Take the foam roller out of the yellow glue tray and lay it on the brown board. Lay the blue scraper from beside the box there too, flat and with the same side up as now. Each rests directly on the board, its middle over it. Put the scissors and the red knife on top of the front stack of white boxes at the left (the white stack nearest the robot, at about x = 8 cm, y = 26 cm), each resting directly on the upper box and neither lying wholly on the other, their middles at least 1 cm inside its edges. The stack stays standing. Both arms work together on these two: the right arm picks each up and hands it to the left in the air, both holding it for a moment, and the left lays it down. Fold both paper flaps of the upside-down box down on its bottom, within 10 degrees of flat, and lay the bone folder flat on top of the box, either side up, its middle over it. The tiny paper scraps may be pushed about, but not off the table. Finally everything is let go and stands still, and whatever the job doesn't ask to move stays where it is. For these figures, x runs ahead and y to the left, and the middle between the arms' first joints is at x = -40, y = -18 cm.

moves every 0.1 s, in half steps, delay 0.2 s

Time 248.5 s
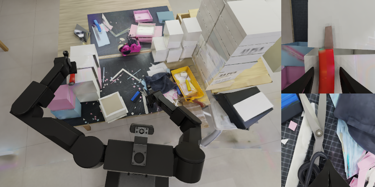C563 R523812397487596526588499547000e581744329 L389734407495597525598500519044e369675321

R505450489 L498426484
R498440498 L498430484
R486434505507496505500 L499442486
R485442510507496505500 L499460490
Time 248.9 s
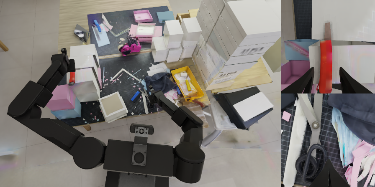C563 R526809393491597521589499545000e583744329 L389722404495597525598500519044e368672319

R491450515506496503500 L497470492e501474490
R495464515506498503500 L495484494e501478492
R495472513506498503500 L495494494
R497476510 L496508496
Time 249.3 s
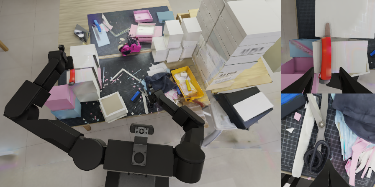C563 R525804393490597521589499546000e584743329 L390714403495596527598500519044e368669317

R499476508 L498506496
R497476508 L498504496
R497478510 L498504498
R497482510
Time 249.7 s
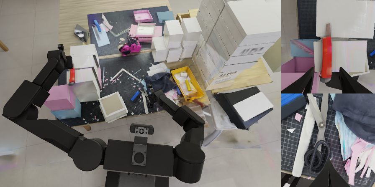C563 R525804393489597522588499547000e585742329 L389715402494596527598501519044e368668316

R499488506
R498494502
hold
hold
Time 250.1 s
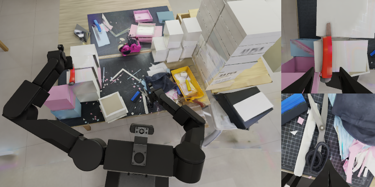C563 R524801394489597523588499547000e585742329 L389715402495596526598500519044e368668316

hold
R502512498500508500514
R502522496500514500510
R497540492498514502519
R494558484496516502510
R492562483494512501508
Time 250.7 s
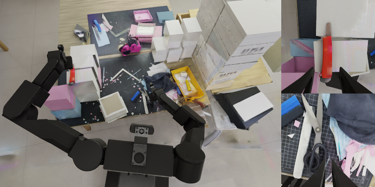C563 R526802395489596526592499540013e585743329 L389715402495596526598500519044e368668316

R493556487
R497544494
R499538492
R495532488
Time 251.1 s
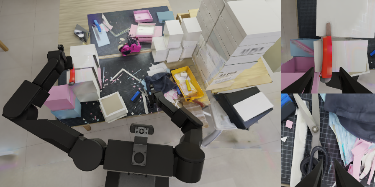C563 R526810395490596526594500535021e582746327 L389715402495596526598500519044e368668316

R493528487
R499522492498486498500
R506520497498474498500
R521514508498472496500
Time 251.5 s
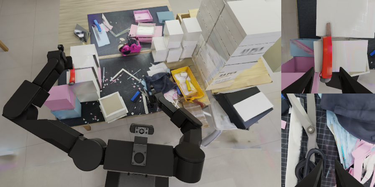C563 R525812395488596525592501539021e582746328 L389715402495596526598500519044e368668316

R536510517497474494500
R536508521499476494500
R528512517500476496500
R526514516498476496500
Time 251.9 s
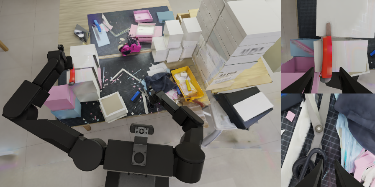C563 R526813396483596522581501558021e583742330 L389715402495596526598500519044e368668316

R530514517497478494500
R530514517497482494500
R523514514497484494500
R515514507497492494500
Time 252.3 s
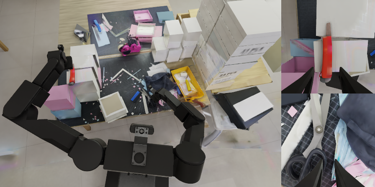C563 R529813400479596519569501573021e584737334 L389715402495596526598500519044e368668316

R508512501
R500498496
R498484496
R496460496e517502490
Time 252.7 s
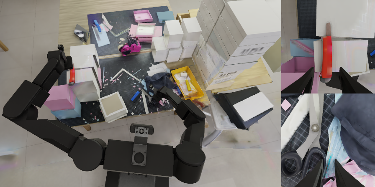C563 R531813401480596517566501575021e584735335 L389715402495596526598500519044e368668316

R492442497e525498488
R478454476508504503500
R461478448510504501500
R454496436
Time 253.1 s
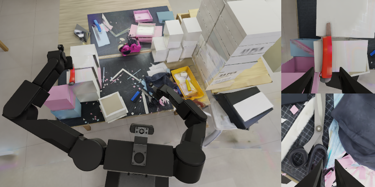C563 R531803401482596520569498573021e587736333 L389715402495596526598500519044e368668316

R449508435502496502505
R463504449506502499505
R465506447504500500500
R471512451
